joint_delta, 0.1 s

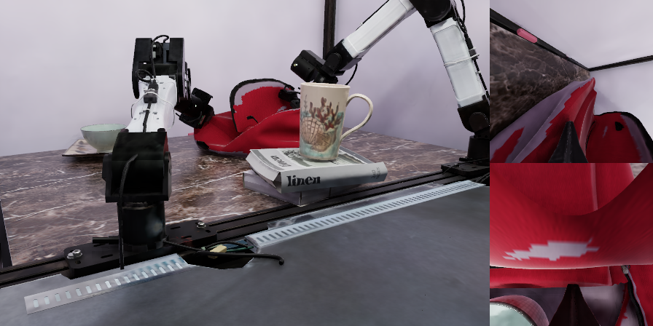R joints 29 114 74 -15 8 12, 449 -204 43, 55 12 -82, 20 -98 -1, 0. L joints -28 158 137 -5 31 -57, 592 -4 83, 45 -81 -38, -11 -47 87, 0. Camera -552 563 269, 83 -49 -25, -51 -86 -1

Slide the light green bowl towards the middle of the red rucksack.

R498520509496493497500 L496490505510461490500
